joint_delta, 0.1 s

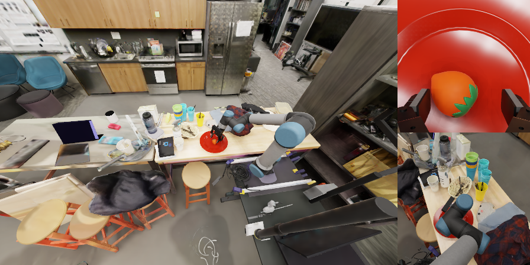R joints -152 -92 127 -129 -70 -97, 393 -272 47, 34 10 -93, 56 -82 12, 64. Camera 662 436 980, -11 -65 -75, -99 16 0

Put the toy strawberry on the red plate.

R483437439630501481501
